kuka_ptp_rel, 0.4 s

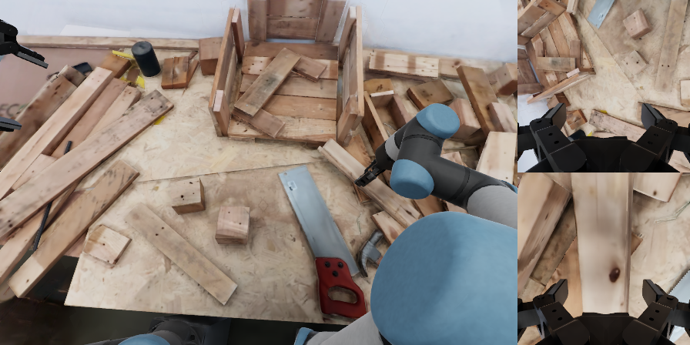R joints -198 -72 115 -132 -81 107, 539 -224 69, 3 16 -99, -81 58 7, 85. L joints -162 -111 91 -87 -112 128, 348 387 521, 38 -27 -89, -83 34 -45, 85. Camera 142 37 817, 42 7 -90, 16 -99 0

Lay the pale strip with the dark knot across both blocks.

R: PTP_REL {A1 0.29, A2 1.84, A3 0.73, A4 -2.63, A5 0.01, A6 0.31}
R: GRIP(83.5)
L: GRIP(84.5)
